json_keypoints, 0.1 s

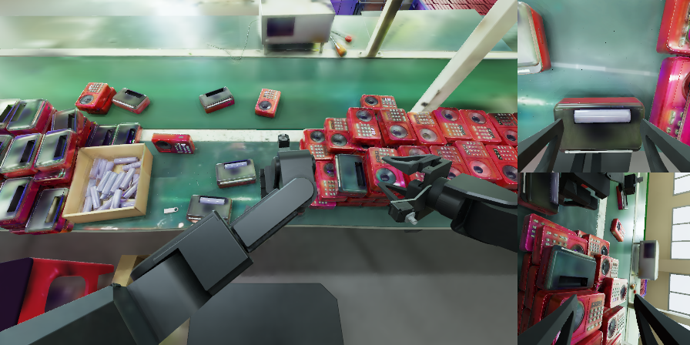R 453 -237 198, 72 48 -50, 52 10 85, 57. L 484 -41 66, 21 1 -98, 8 -100 1, 77. Base. Camera 218 24 605, 50 0 -86, 0 -100 0
{"right": {"points": [366.1, -294.6, 257.7, 432.4, -240.5, 165.1, 472.7, -232.9, 230.7]}, "left": {"points": [459.2, -41.8, 183.1, 488.3, -89.3, 66.2, 480.5, 7.7, 65.4]}, "base": [0.0, 0.0, 0.000]}

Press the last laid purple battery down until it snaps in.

{"right": {"points": [366.0, -294.5, 257.7, 432.1, -240.4, 164.9, 472.7, -232.8, 230.8]}, "left": {"points": [459.1, -41.9, 181.3, 487.8, -89.3, 64.1, 479.9, 8.8, 63.7]}}
